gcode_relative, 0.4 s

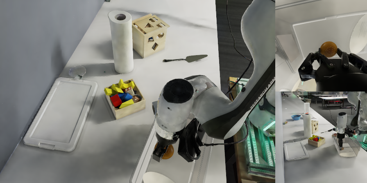R 425 278 12, 0 0 -100, 32 95 0, 69. Camera 458 595 725, 12 -61 -78, -98 -20 1

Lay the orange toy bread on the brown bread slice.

G91 G1 X-13.1 Y-22.9 Z73.8 A-0.2 B-0.1 C-11.4 S45.6
